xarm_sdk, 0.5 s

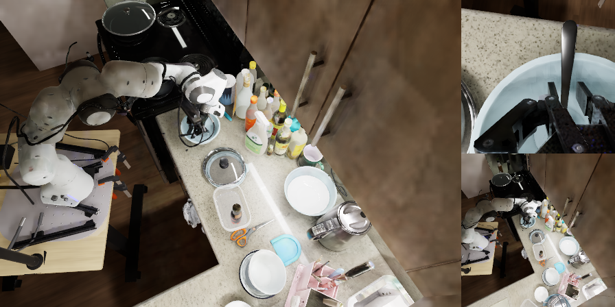R 518 192 -2, -43 -26 -86, -50 87 -1, 29. Camera 620 -546 1185, 5 46 -88, 100 -9 2
arm.set_servo_cartesian([517.9, 192.3, -1.7, -179.5, -30.2, -150.3])
arm.set_gripper_position(277)

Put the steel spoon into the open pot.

arm.set_servo_cartesian([518.1, 192.9, -1.9, -179.6, -30.1, -150.4])
arm.set_gripper_position(0)
